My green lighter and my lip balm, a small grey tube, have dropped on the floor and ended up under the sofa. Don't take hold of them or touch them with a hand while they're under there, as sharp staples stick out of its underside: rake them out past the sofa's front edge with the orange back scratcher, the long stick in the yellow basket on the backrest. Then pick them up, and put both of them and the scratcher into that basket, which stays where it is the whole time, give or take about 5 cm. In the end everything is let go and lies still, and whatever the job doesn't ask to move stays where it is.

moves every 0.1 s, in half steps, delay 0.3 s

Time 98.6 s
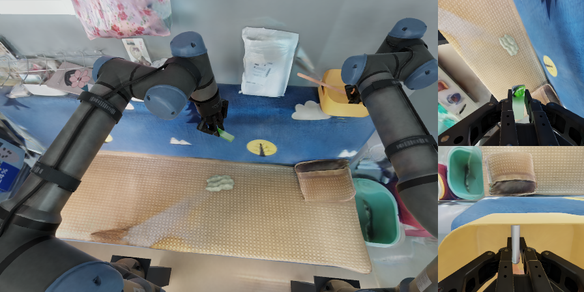C560 R623675393500600500400500509019 L492653350517598492557497582021

R500474500
R500432500
R500408500
R496388490
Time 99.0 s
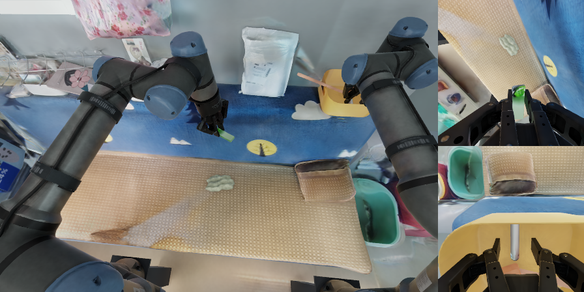C560 R623673393500600500400500509052 L492653350517598492557497582021

R493392479
R488394462
R487396452
R487424457
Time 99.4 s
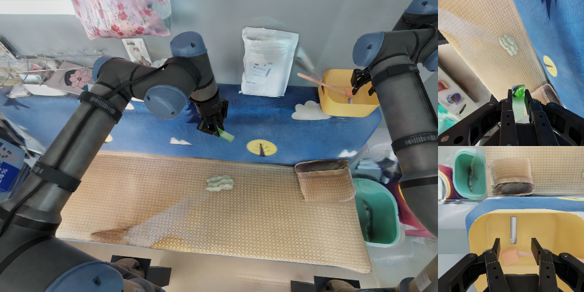C560 R623656392500600500400500509052 L492653350517598492557497582021

R491448470
R496476487
R497490494
hold
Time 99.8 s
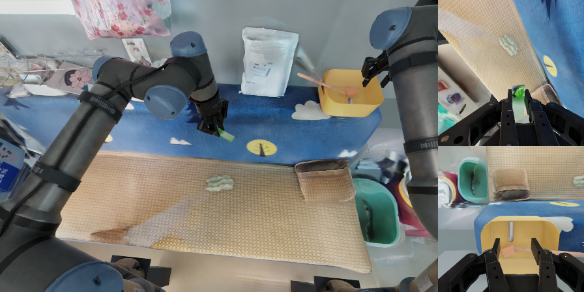C560 R621640384500600500400500509052 L492653350517598492557497582021

hold
hold
hold
R483500502501496501500
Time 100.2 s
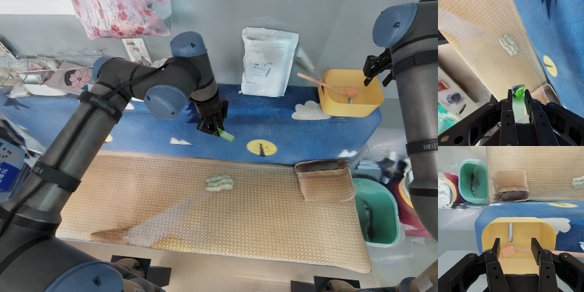C560 R620638383500600500400500509052 L492653350517598492557497582021

R433500509507486502500
R360500510514468503500
R289500503523452503500
R242502482527438505500
R210506452530432508500
R198510416531426509500
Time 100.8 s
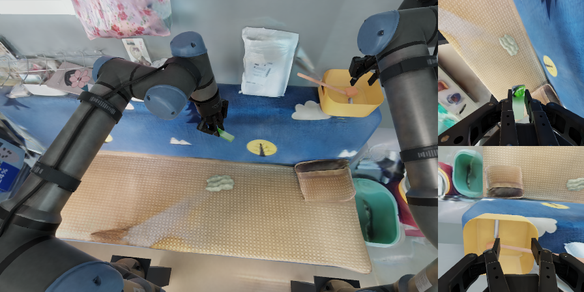C560 R599638385498600507400499493052 L492653350517598492557497582021

R309508437520452509500
R319508416520452509500
R314512393521448510500
R267518344528432515500
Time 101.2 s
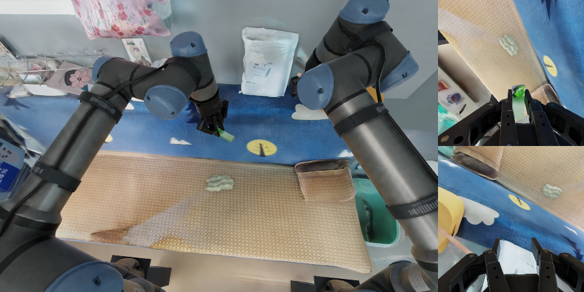C560 R553639375488597521410499456052 L492653350517598492557497582021

R320516354522442515500
R370514376517456512500
R422510419510472507500
R468506464506488503500
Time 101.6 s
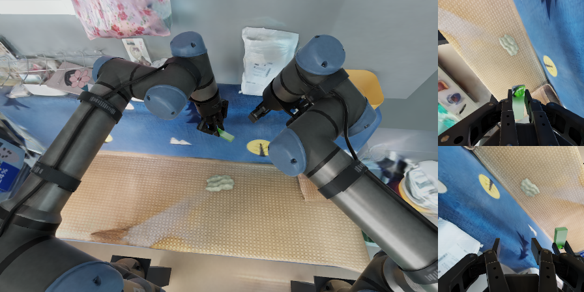C560 R519642354473592528430501428052 L492653350517598492557497582021

R493502493
hold
hold
hold
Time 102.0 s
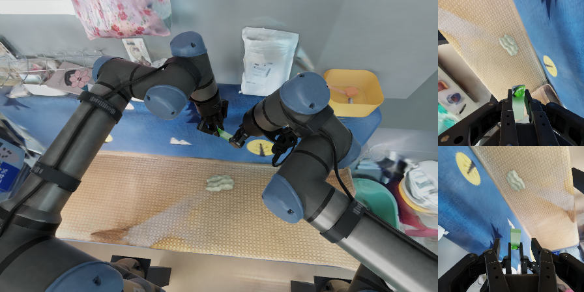C560 R505643341464589528443503418052 L492653350517598492557497582021

R489524508
R470566521
R463584525
R476556515
R491518505
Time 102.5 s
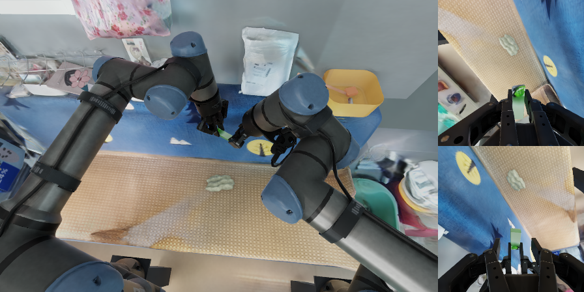C560 R504645342464589529443503418052 L492653350517598492557497582021

hold
hold
hold
hold
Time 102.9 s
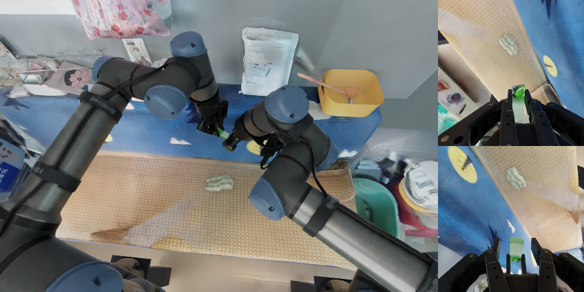C560 R500654344464589529443503418052 L492653350517598492557497582021

R500502500500500500460
R500502500500500500460
R500502500500500500460
R500502500500500500464
R500502500500500500478
R500502500500500500478
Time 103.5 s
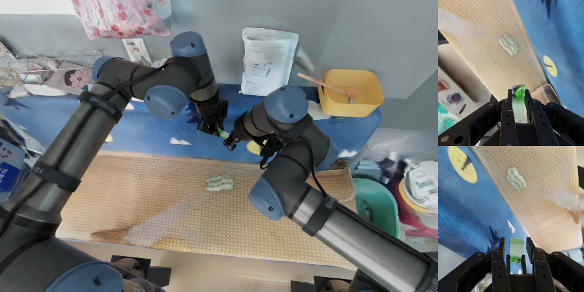C560 R500654344464589529443503418022 L492653350517598492557497582021

R501500499500500500478
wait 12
L499500501501498499531
L499500501501498499531
L499498501501500499531
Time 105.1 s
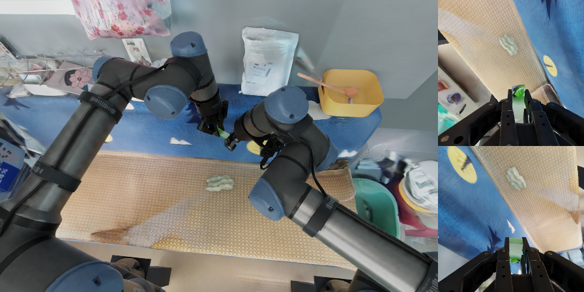C560 R500654344464589529443503418022 L492653350517598492557497582021

L499498501500500500521
L491490505500500500509
L486484511
L471466519
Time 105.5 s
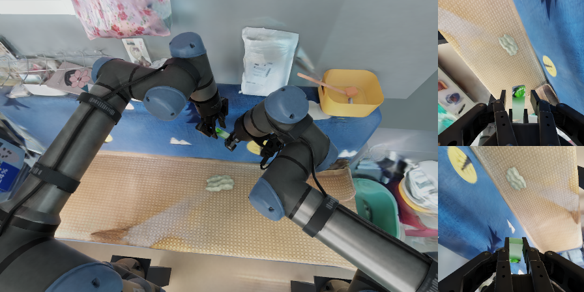C560 R500654344464589529443503418022 L492653350518598492557496582047

L461454526
L454444530
L454444530
L463456525
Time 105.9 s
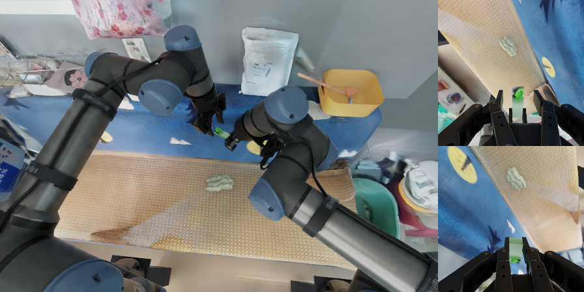C560 R500654344464589529443503418022 L487647353518598492556496583052

L473468518
L487486510
L494494503
hold
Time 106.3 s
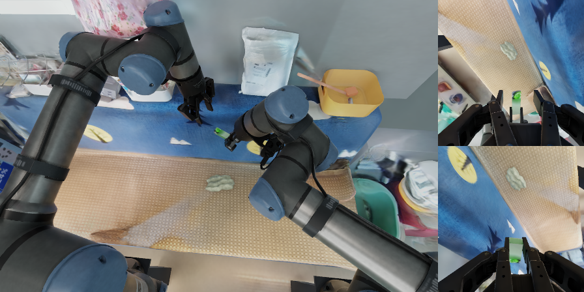C560 R500654344464589529443503418022 L481639357518598492556496583052

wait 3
R514498514497506500490
R554492548494518497490
R616482591489536494490
R681476625485554490490
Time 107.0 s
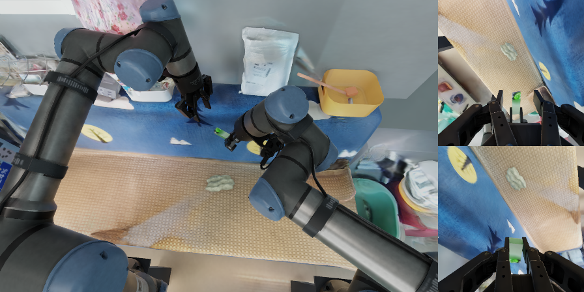C560 R500654344464589529443503418022 L480638358518598492556497582052

R739468636480568488490
R783464627478578488490
R692478576485550493490
R703478555485552495490
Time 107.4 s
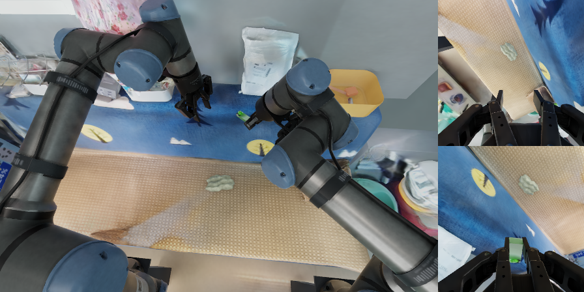C560 R523650361475592530425500434022 L480638358518598492556496582052

R734474539482558495490
R706476532485552495490
R687480509486546497490
R681482495486544497490
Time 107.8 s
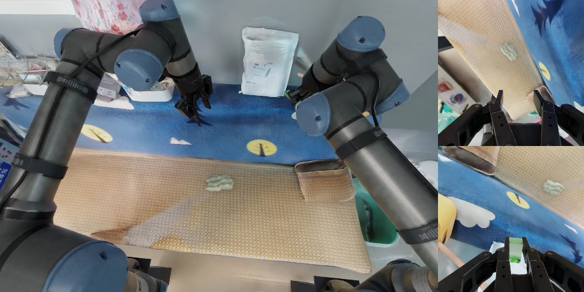C560 R572643377492597525404498473022 L480638358518598492556496582052

R714476489484552498490
R630486486489532497490
R557496493496514499490
R513502499
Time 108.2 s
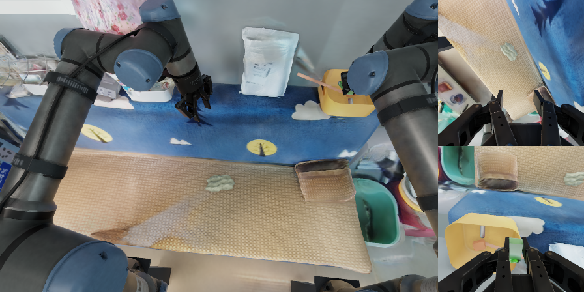C560 R603639377499598518400499500022 L480638358518598492556496582052

R501504501
hold
hold
R500520511
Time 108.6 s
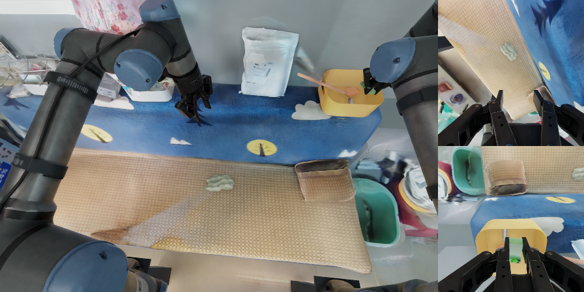C560 R615638376501599515400500510022 L480638358518598492556496582052

R502570540
R504634568
R507674579
R509670567
R508626543
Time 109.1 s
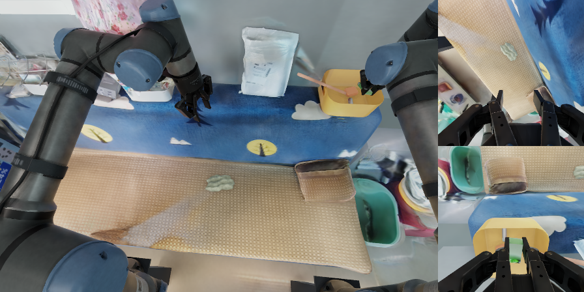C560 R615645380501599515400500509022 L480638358518598492556496582052

R504564518
R500518506
R500504500
hold
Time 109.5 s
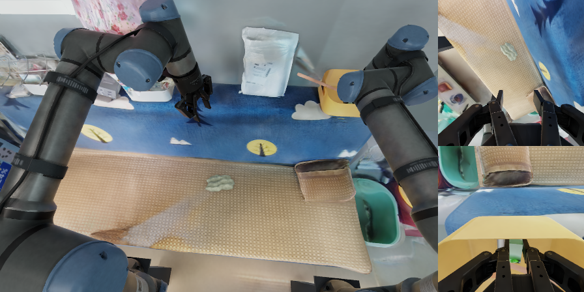C560 R616672391501599515400500509022 L480638358518598492556496582052

R500504500
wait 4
R500500500500502500514
R500500500500502500514
R500498500500500500514
R500498500500500500509
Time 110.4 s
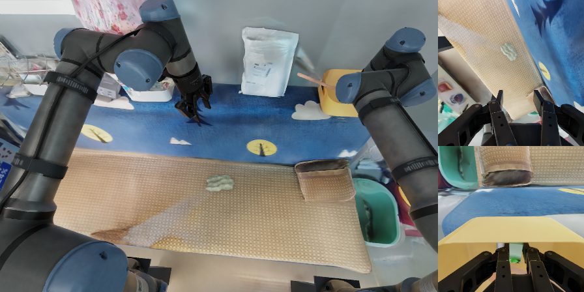C560 R616673391501599515400500509022 L480638358518598492556496582052

R500484500
R500470500
R500434500
R500410500
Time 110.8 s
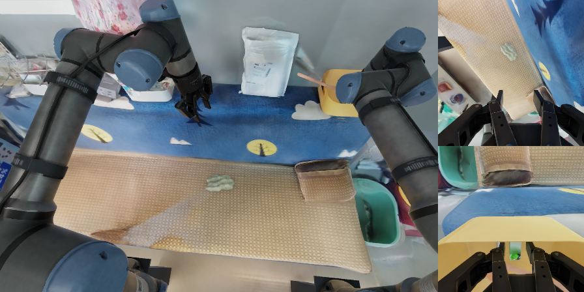C560 R616672391501599515400500510035 L480638358518598492556496582052

R499388496494500500500
R499384493490500501500
R499388487483500502500
R498396483480500502500
